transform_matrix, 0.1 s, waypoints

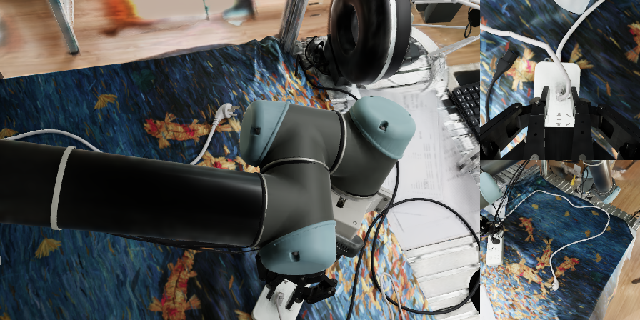R 640 -186 60, -24 -31 -92, -78 62 0, 31. Camera 484 -273 809, 18 42 -89, 97 -24 8
matrix: -0.575 -0.781 -0.245 0.640 -0.718 0.625 -0.308 -0.186 0.394 -0.001 -0.919 0.060; gripper: 0.031

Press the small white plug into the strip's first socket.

matrix: -0.608 -0.750 -0.260 0.638 -0.691 0.661 -0.291 -0.186 0.391 0.002 -0.921 0.060; gripper: 0.030
